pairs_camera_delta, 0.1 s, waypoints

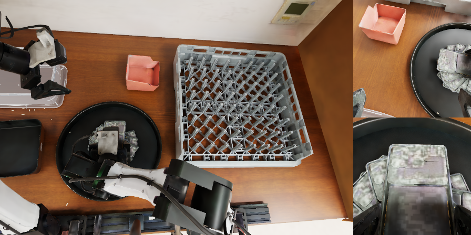R -214 90 709, -13 -41 90, 99 0 14, 73. L -306 -114 569, 51 13 85, 28 91 -31, 93. Camera 760, 15 -39 -91

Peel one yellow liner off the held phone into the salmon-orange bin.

R: position x=+11 y=-14 z=-24 rotation rx=+0.0 ry=-0.2 rz=+0.2 grip=-18 | L: position x=-1 y=+0 z=+1 rotation rx=+0.0 ry=-0.4 rz=+0.1
